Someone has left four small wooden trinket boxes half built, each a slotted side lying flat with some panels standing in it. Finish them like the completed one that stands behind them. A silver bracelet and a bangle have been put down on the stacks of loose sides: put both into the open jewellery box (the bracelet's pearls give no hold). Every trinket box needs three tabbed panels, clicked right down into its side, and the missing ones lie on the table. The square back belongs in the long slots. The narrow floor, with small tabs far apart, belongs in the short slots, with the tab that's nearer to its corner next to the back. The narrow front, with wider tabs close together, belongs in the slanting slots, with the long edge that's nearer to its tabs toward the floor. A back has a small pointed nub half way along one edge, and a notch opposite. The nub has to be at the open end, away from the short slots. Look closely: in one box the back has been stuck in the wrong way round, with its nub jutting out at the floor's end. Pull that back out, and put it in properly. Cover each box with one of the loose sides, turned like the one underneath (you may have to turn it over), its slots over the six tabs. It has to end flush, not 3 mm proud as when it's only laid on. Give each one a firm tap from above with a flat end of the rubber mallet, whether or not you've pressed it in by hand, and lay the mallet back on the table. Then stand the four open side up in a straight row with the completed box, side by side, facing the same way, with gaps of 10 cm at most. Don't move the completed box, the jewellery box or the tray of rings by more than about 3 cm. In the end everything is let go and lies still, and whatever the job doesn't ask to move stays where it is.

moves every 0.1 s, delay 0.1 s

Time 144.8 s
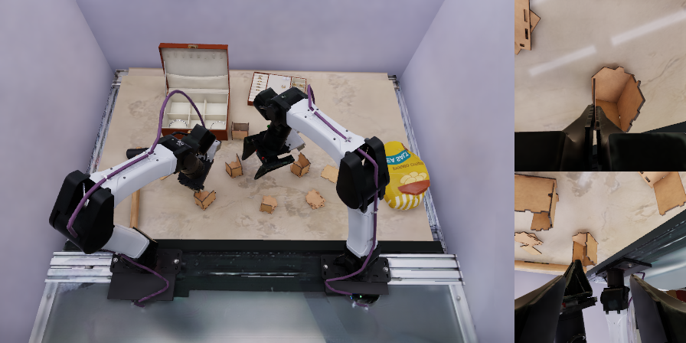C562 R501703362474595484551499414068 L459724356508597524592502462002

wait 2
L500504501
L500508501
L500510500
L500511501500500499499
L500510500
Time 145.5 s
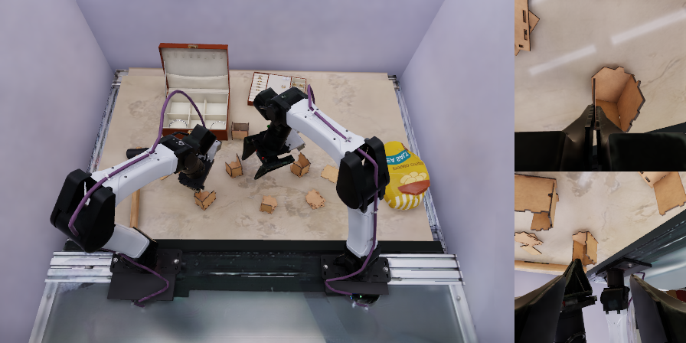C562 R501703362474595484551499414068 L460725356508597524592502462002

L499510498
L498509498
L498508497
L498508497
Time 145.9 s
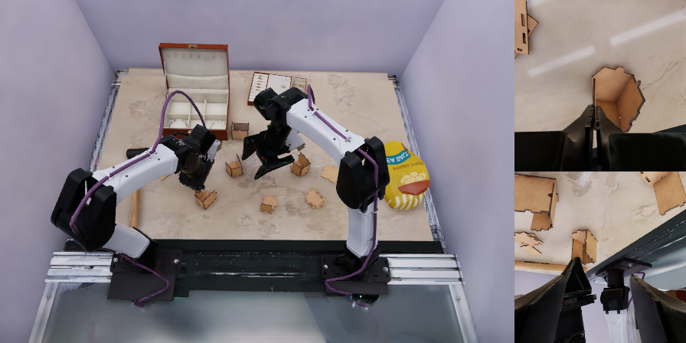C562 R501703362474595484551499414068 L460725357508597524592502462002

L498508497
L498506498
L499503500
L499503500
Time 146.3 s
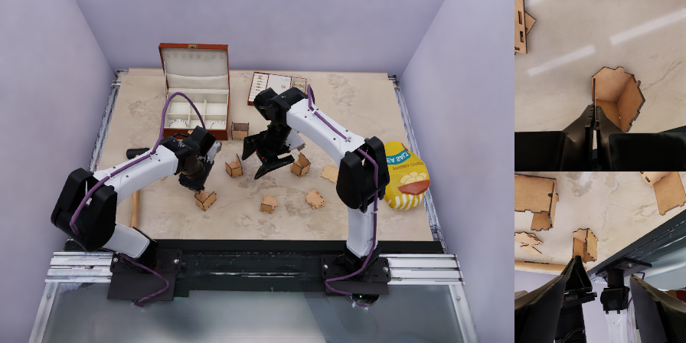C562 R501703362474595484551499414068 L460727356508597524592502462002

L499503500
L499502500500500500514
L499502500500500500513
L499502500500500500511
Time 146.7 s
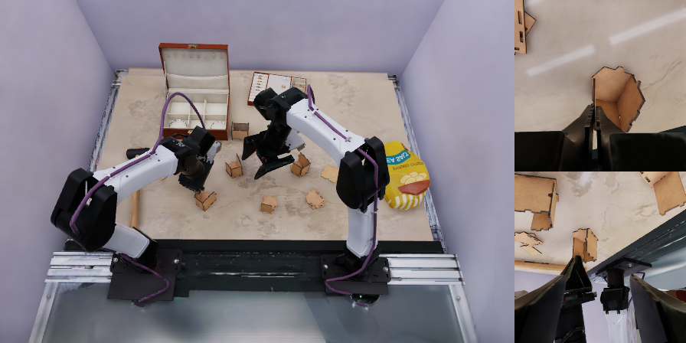C562 R501703362474595484551499414068 L459727356508597524592501462008

hold
hold
hold
hold
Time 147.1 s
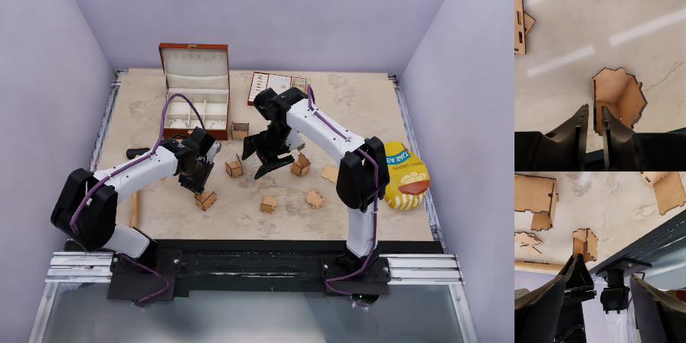C562 R501703362474595484551499414068 L459728356509597524592501462014

L500499499
L499500497499500501500
L498494495498500501500
L496488494497500502500
L497480494497500502500
L499472497
L501471501501500500500
L501474501502500499500
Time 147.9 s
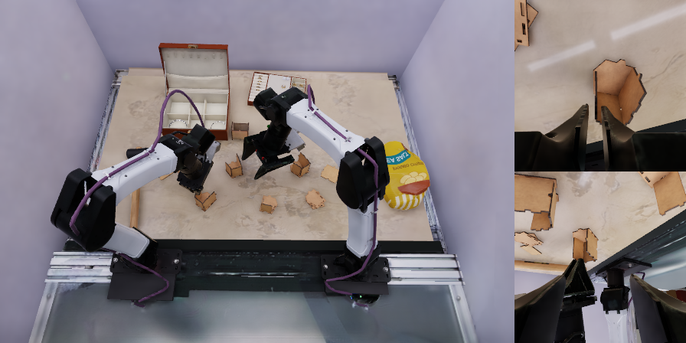C562 R501703362474595484551499414068 L459724355507597521592502462014

L501479500
L502480502503500499500
L502483503503500498500
L502486502
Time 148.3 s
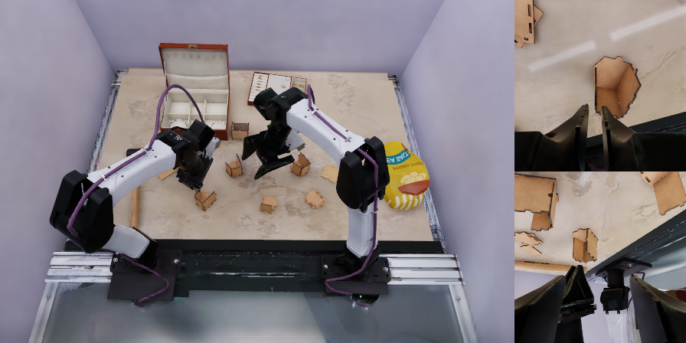C562 R501703362474595484551499414068 L459721356507597522592502462014

L501488501
L501489501
L501489500
L501489501
L502490501
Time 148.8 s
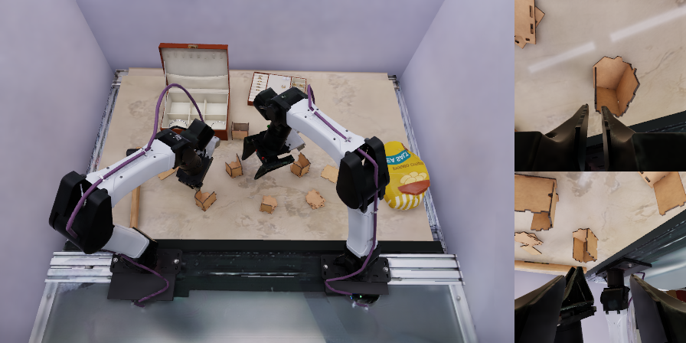C562 R501703362474595484551499414068 L459720356508597522592502462014

L502493501
L501498500
hold
hold
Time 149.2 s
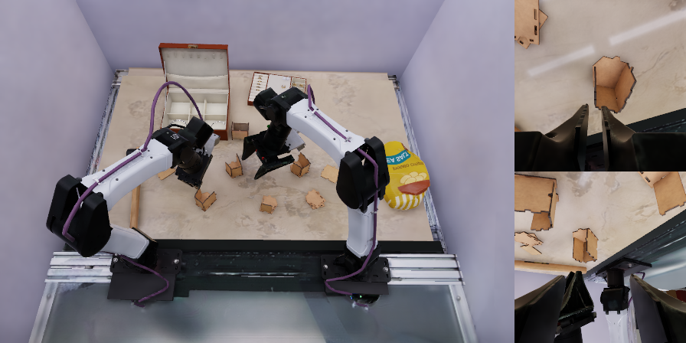C562 R501703362474595484551499414068 L459717356509597524592501462014

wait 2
R507502501504491501500
R513503503508481503500
R529507506514466504500
R544511509519455504500
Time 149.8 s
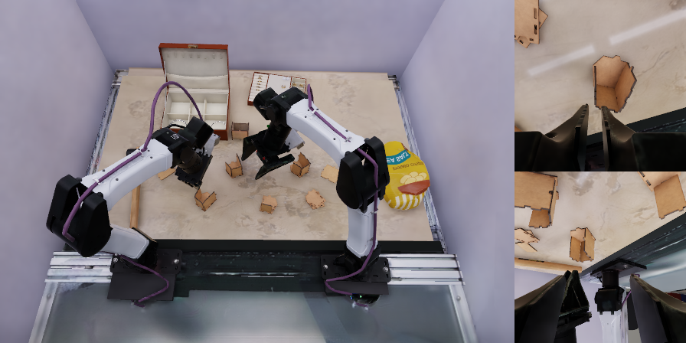C562 R502703362474595485559503419068 L459717356509597524592501462014

R559515512521448503500
R567512514524443502500
R567506514525441503500
R567504514525439502500
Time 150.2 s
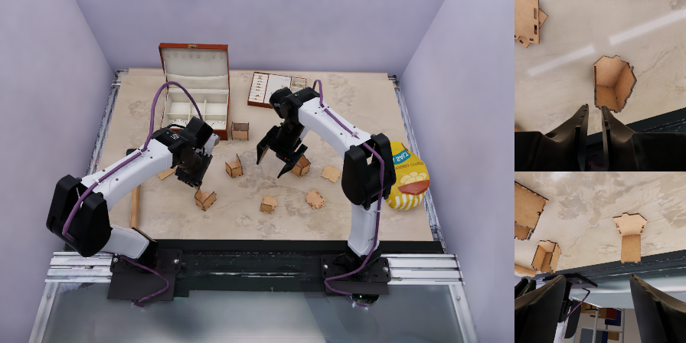C562 R517710365477597487587514453068 L459717356509597524592501462014

R566505514524439501500
R567507515523438499500
R566508515522438497500
R566508517522437496500
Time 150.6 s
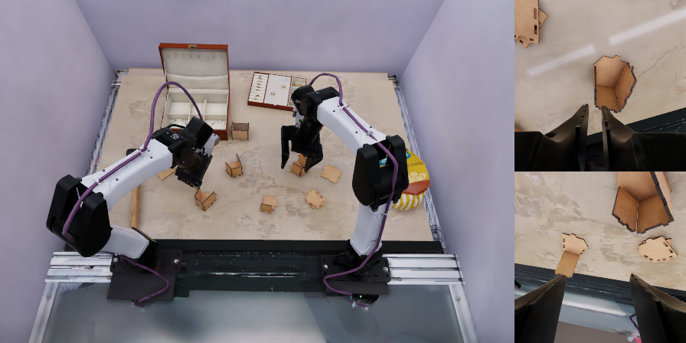C562 R536713369481598493598520506068 L459717356509597524592501462014

R565507517521438495500
R565507518520439494500
R561506517518443494500
R556505516516448494500
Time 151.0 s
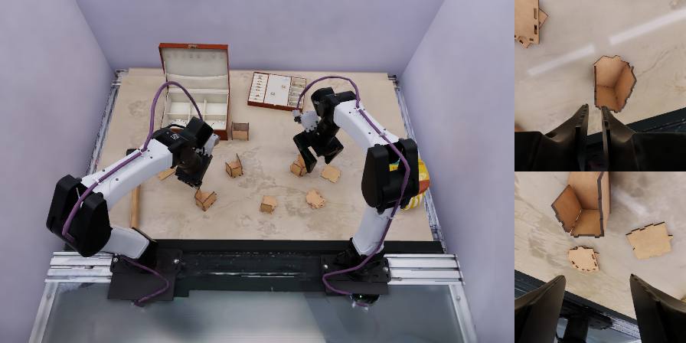C562 R555717373486599499580512558068 L459717356509597524592501462014

R546507515514458495500
R537510514513467496500
R522518510510481498500
R512525507507491499500
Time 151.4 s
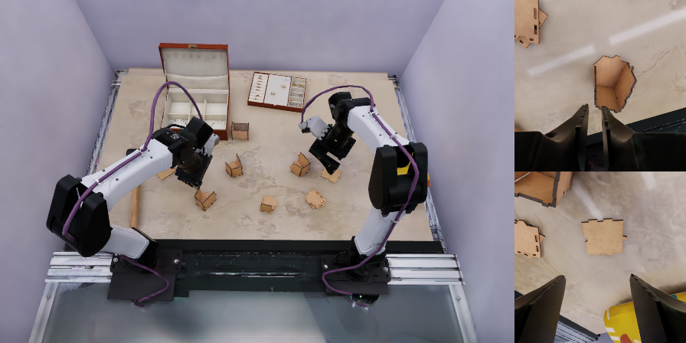C562 R568721376489599504554503584068 L459717356509597524592501462014

R505523503505497500500
R503521501503499500500
R504516498
R504513495499499500500
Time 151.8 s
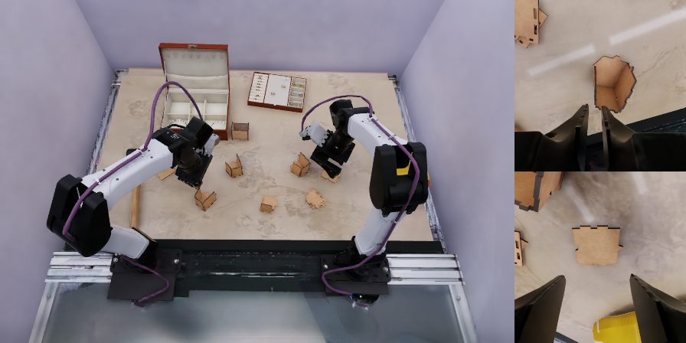C562 R570727377489599506550500587068 L459717356509597524592501462014

R504510495
R504507496
R504506496
R504506496
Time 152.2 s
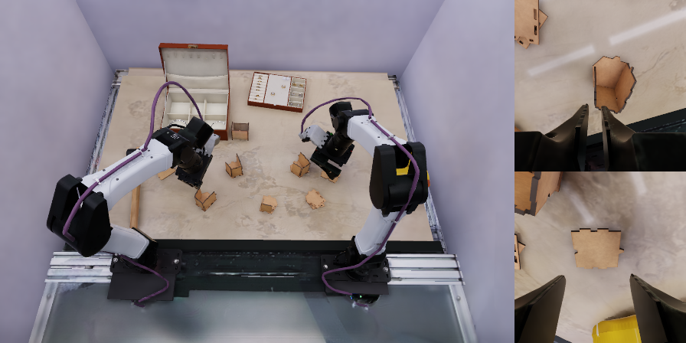C562 R570729376489599506549500587068 L459717356509597524592501462014

R504506496
R503506496
R502504497
R501502498
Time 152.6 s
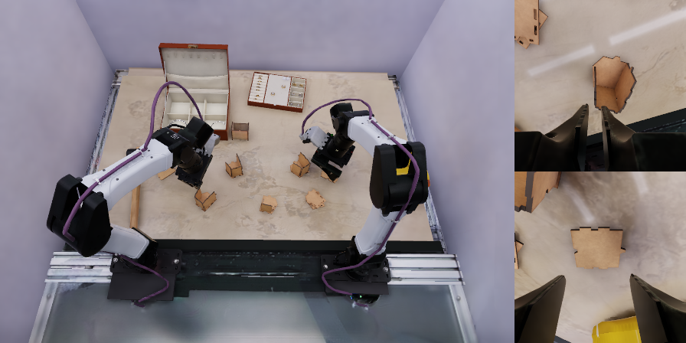C562 R570730376490599505549501587068 L459717356509597524592501462014

hold
hold
hold
hold
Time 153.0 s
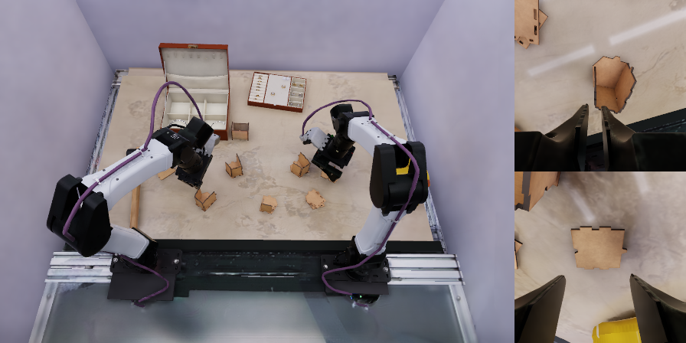C562 R571730375490599505549501587068 L459717356509597524592501462014

hold
R499505501502501500500
R498510502
R498510502503501500500
R498509503
R498508503
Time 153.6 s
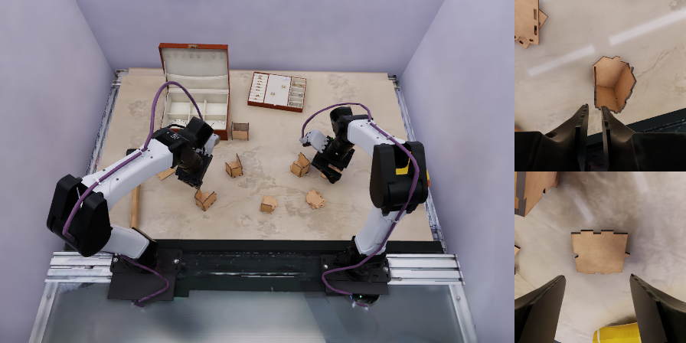C562 R571733375489599506549500587068 L459717356509597524592501462014

R498507503501501500500
R498507502
R498508502
R499509500
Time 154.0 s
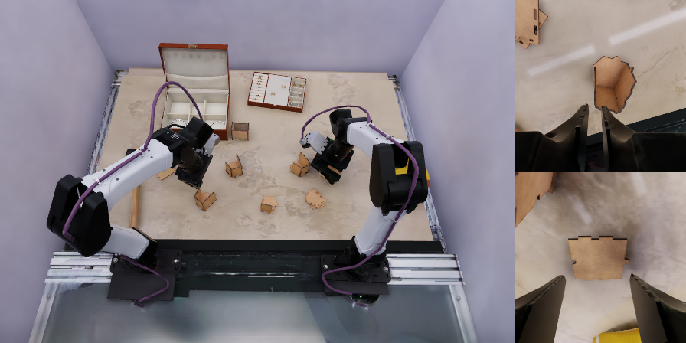C562 R571735375489599507549499587068 L459717356509597524592501462014

R499509499
R499506499
R499504500
R499502501
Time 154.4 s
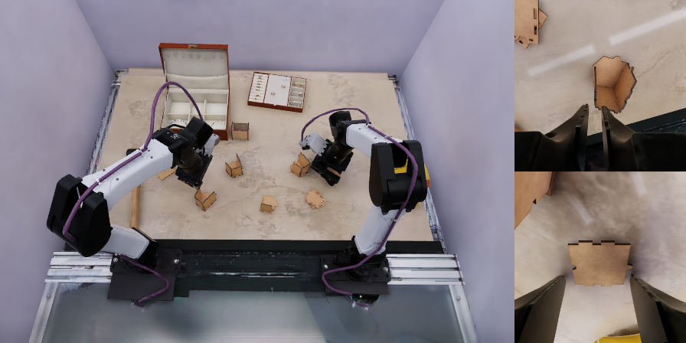C562 R571737375489599507549499587068 L459717356509597524592501462014

R499502501
R499502501
R499502500
R499502501
R499502501
R499502501499501500460
R499502501499501500460
R498502499499501500460
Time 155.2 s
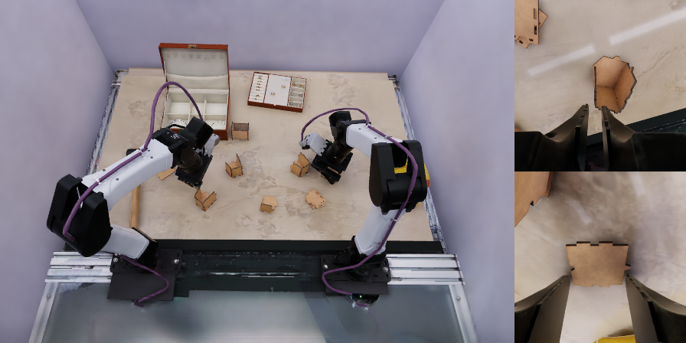C562 R571737375489599508549499587055 L459717356509597524592501462014

R499502498498501500460
R499502498498501500460
R499502498498502500460
R499502498
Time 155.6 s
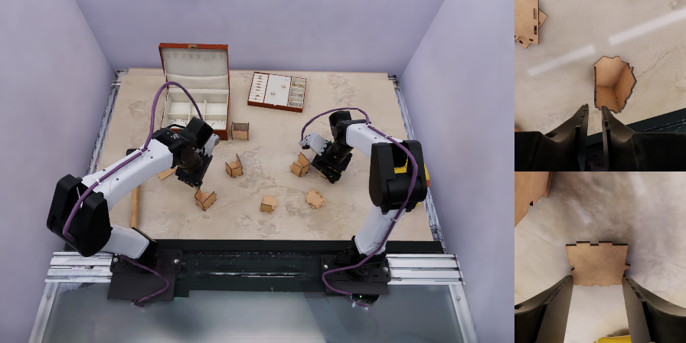C562 R571737375490599508549498587052 L459717356509597524592501462014

R499502498
R500502498
R499502498
R499502498
R499502498
R499502498
R499502498
R500495494496501500490 L506494501499497497519
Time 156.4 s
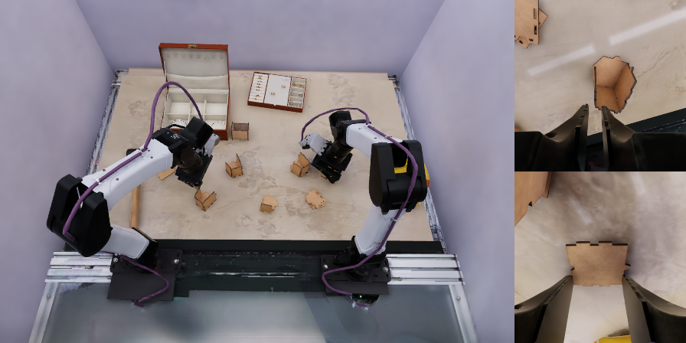C562 R571737375490599508550498587052 L459717356509597524592501462014

R501487489494501500490 L513488501498494494519
R500474489495501500490 L529472509499489487514
R498462491495500501490 L543455517500486481500
R487453500502497507490 L556439526503483476500
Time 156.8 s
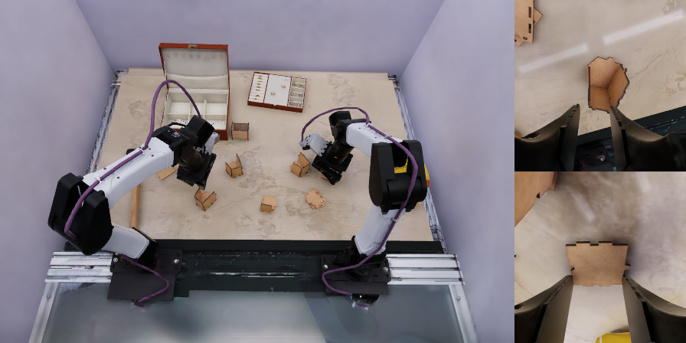C562 R571736373490599503550502587052 L463715357512596523595496468032

R477447508508495513490 L561433527504482473500
R458441509515490523490 L565432524502482471500
R443435510520484531490 L567433523501483469500
R430427510525478536490 L570432523499484466500
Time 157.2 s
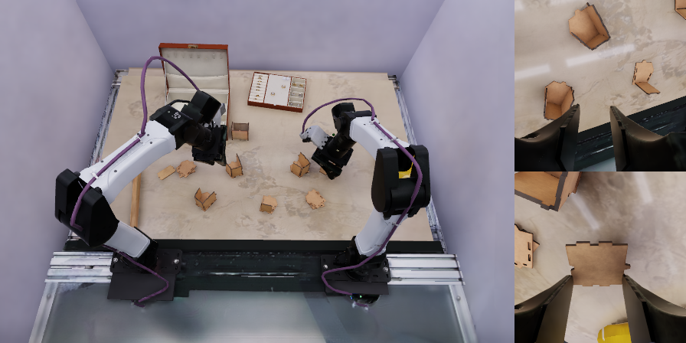C562 R566726375480598507548504588052 L480697367531589533595474484032

R424422509528473539490 L573431523499485463500
R424421507530471539490 L571433523501486463500
R425420507531470538490 L568434522502488464500
R434428506529472533490 L558452519504492472500
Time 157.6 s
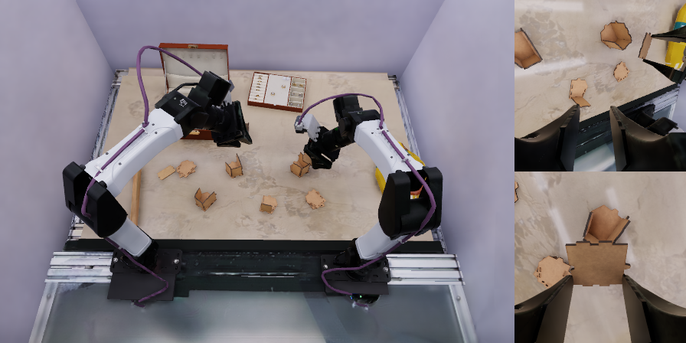C562 R547709376447583519530497595052 L499682373549578538585447499032

R441434504527474529490 L550467518505495479500
R453444503523478523490 L537485513505498487500
R462450502521482519490 L528494509504500493500
R471456501518486515490 L519495505504501495500
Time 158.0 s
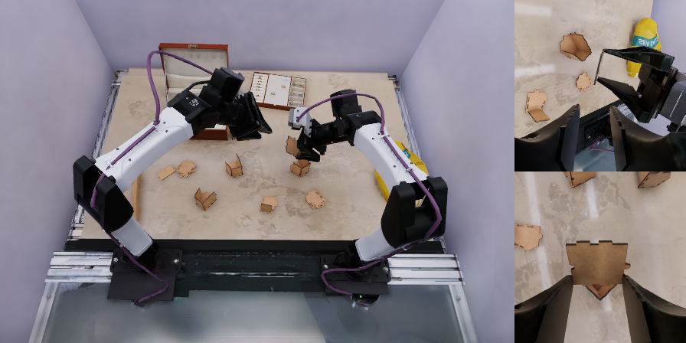C562 R533698378426565519513486598052 L511678377559570541575434504032

R476459501516489512490 L514496503503501497500
R482464500514491509490 L510493502504501497500
R486468499512492507490 L508493502504501498500
R489470499511494506490 L507492502504501498500
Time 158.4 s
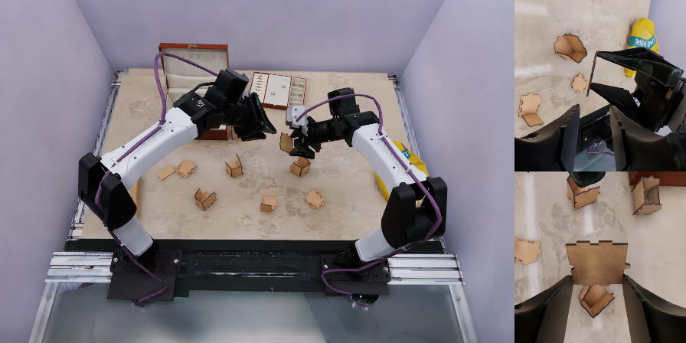C562 R528695378421558518508480598052 L514679378560569541574433504032

R491471500511495506490 L507492502504501498500
R491471500510495506490 L507492502504501498500
R491471499510495506490 L507492501504501498500
R492474499509496505490 L506493502503501498500
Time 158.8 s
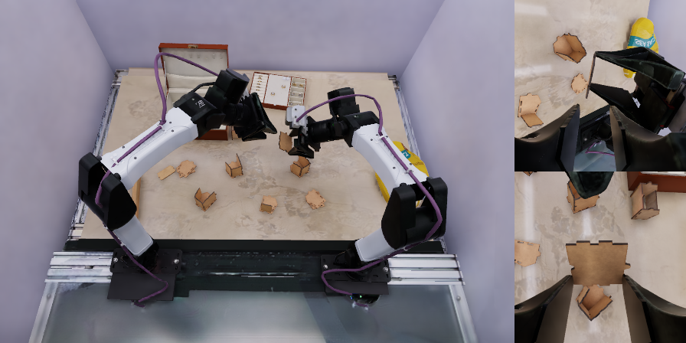C562 R527693378419556518506478597052 L514679377560569541574433504032

R494480500507497503490 L504494502503501498500
R497489502504498502490 L502495503
R500498502 L501495502
R501504501 L500497501
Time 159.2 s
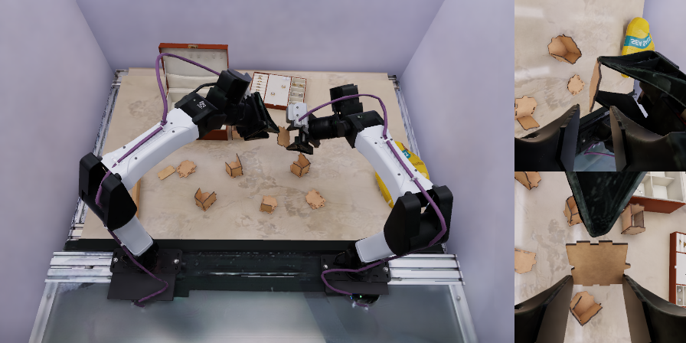C562 R525686378416551519504470595052 L516678378562567542573432502032

R502506501 L499498501
R502506501 L499498501
R502506501 L499498501
R502506501 L499498500
R501506501 L499498501
R501505500 L500498500
R501505500 L499498500
R501504500 L500498500
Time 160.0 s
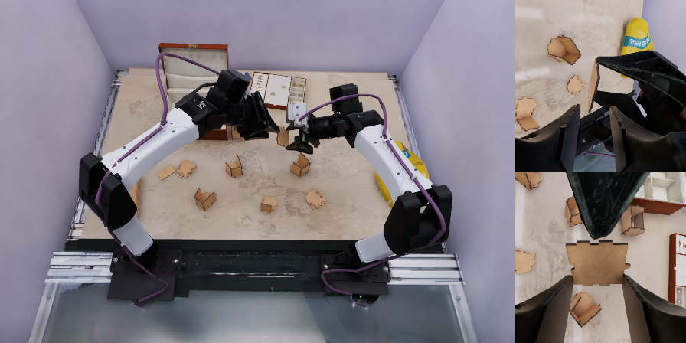C562 R525686378416551519503470595052 L516678378562567542573432502032

R501503499 L500498500
R501502499 L500498500
R501502499
R501502499
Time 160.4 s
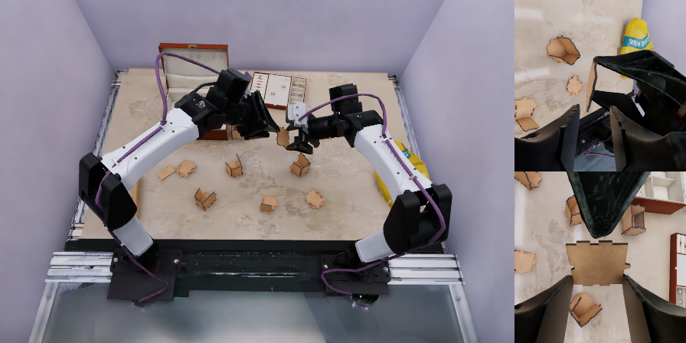C562 R525687378416551518503471596052 L516677378562566542573431501032

R501502499
R501502499
R501502499
hold
L499501500501501501500
L499501500502502502500
L500502500504503503500
L500502500505504504500
L501503500505505505500
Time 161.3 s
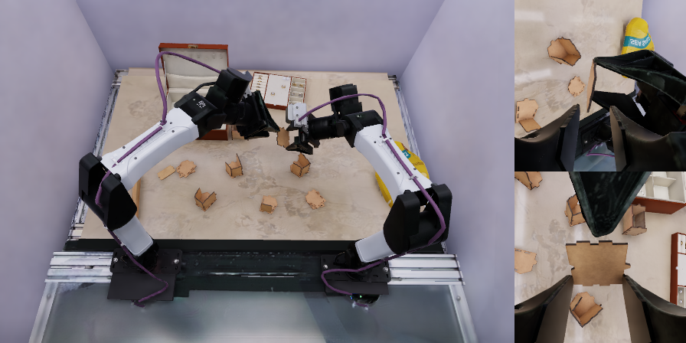C562 R525687378416551518503471596052 L516677378562566542574432498032

L502503499506506505500
L503504499506507506500
L504508497505507507500
L504509498505507507500
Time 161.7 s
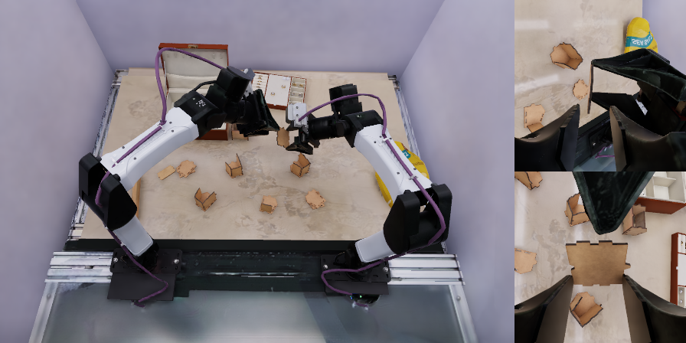C562 R525687378416551518503471596052 L516676379562565544575435490032

L504510497504507507500
L504511498504506506500
L506511499503505506500
L509514500502503504500
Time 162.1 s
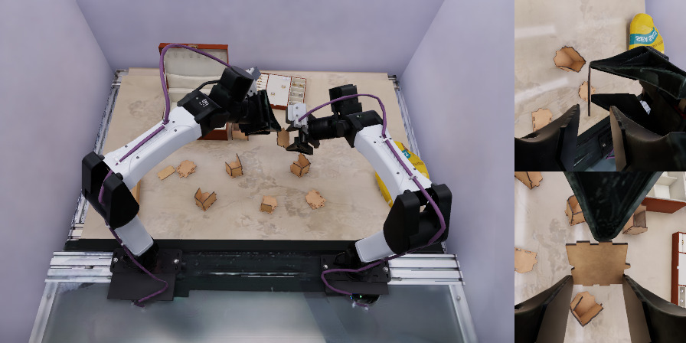C562 R525687378416552518503471596052 L517676379562565544577439482032

L513516502501502502500
L513518502
L513518503500501501500
L510518501
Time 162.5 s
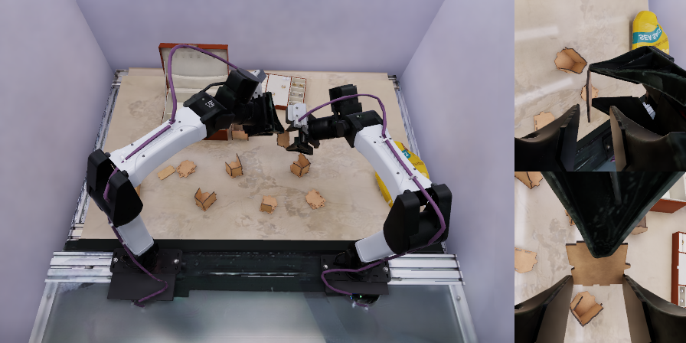C562 R525687378416552518503472596052 L519679380562565544578440480032

L508519499498501502500
L505516498498500502500
L504515498498500502500
L503514498
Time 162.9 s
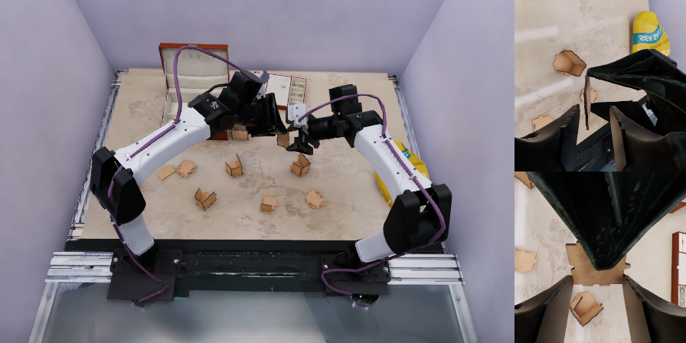C562 R525687378416552518503472596052 L521680380562565544578441479032

L503513498
L503513498
L503513498
L502513498
L501511498
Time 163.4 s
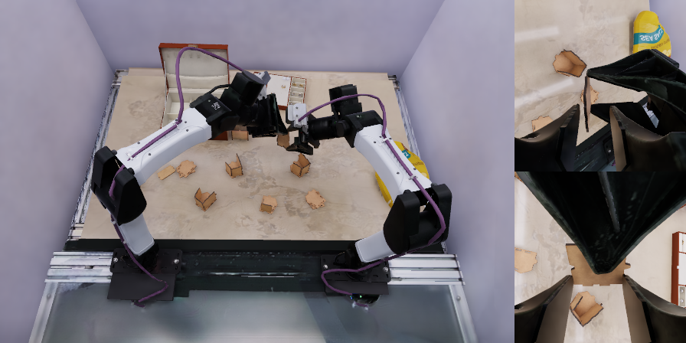C562 R525687378416552518503472596052 L522681380561566544578441479032

L500507499
L500501500
hold
hold
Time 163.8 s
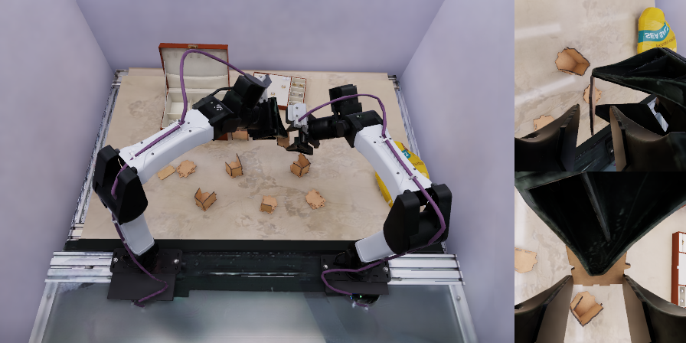C562 R525687378416552518503472596052 L522684380561567543579442479032

L500499499499500500468
L500499499499500500468
L499499499500500500478
L500498500
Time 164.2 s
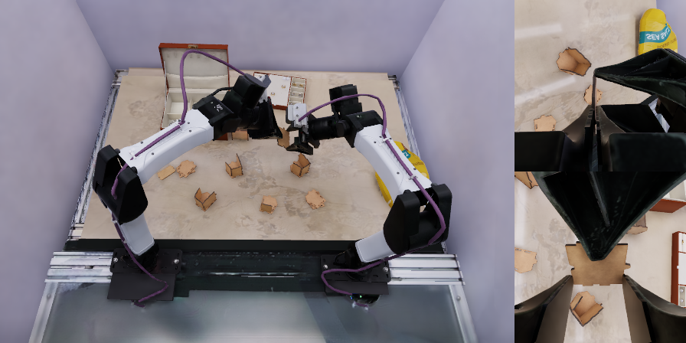C562 R525687378416552518503471596052 L521684380560567543579442481002

L500498499
L501498499
L500498499
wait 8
R499500500500500500529
R499500500500500500529
R499499500500500500527
